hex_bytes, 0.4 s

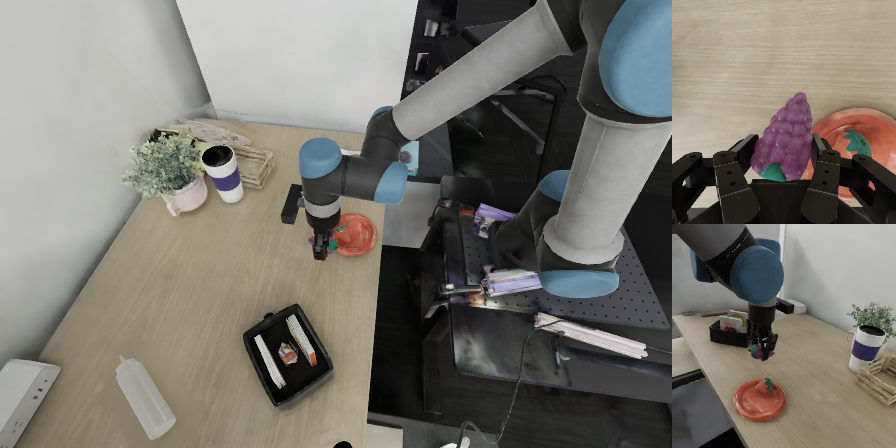R -26 683 435, 1 100 0, 17 0 98, 47. Camera 766, 0 81 59, 100 0 0

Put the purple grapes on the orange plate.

7F5802807800800800EA7
